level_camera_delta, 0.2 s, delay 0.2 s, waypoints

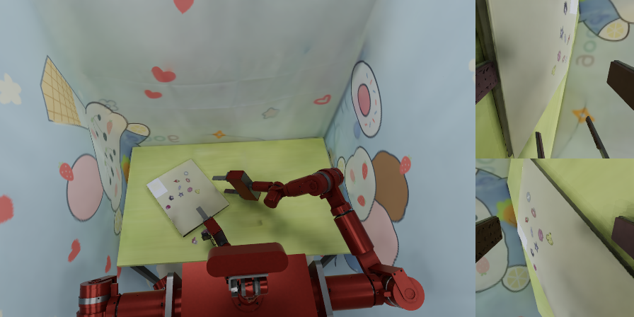R -89 1155 618, -79 52 32, 48 85 -20, 94. L -161 1159 466, -54 31 78, -22 -95 22, 93. Camera 1218, -1 84 55, 100 1 0

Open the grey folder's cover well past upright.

R500500500500500501500 L494486496511494485501
